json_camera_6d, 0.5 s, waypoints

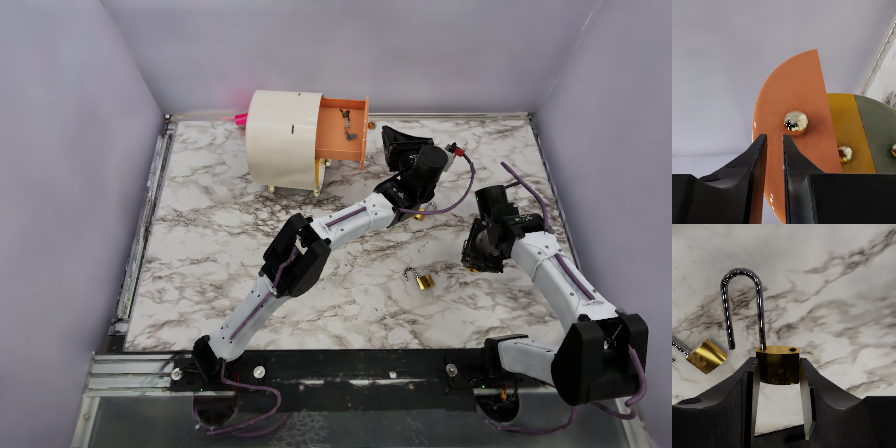R 323 91 951, 10 18 98, 94 31 -15, 31. L 124 -215 958, -10 -83 55, 0 55 83, 12. Camera 962, 0 -49 -87
{"right": {"position": [0.323, 0.091, 0.951], "rotation": [0.333, -0.933, 0.133, 0.937, 0.313, -0.153], "gripper": 0.031}, "left": {"position": [0.124, -0.215, 0.958], "rotation": [0.995, -0.085, 0.051, 0.004, 0.551, 0.834], "gripper": 0.012}}

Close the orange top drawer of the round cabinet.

{"right": {"position": [0.324, 0.091, 0.951], "rotation": [0.335, -0.933, 0.134, 0.936, 0.314, -0.157], "gripper": 0.000}, "left": {"position": [0.124, -0.205, 0.977], "rotation": [0.992, -0.077, 0.096, -0.034, 0.575, 0.818], "gripper": 0.011}}
